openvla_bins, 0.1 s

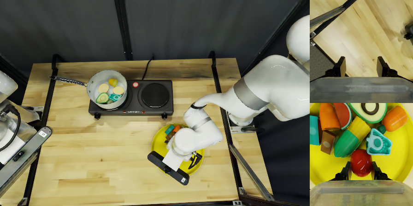R 102 227 822, 2 40 92, 82 52 -24, 41. L -399 139 592, -1 40 92, 57 -75 33, 59. Camera 886, 1 -40 -91

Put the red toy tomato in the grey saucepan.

120 115 120 128 127 128 0 128 128 128 128 128 128 171
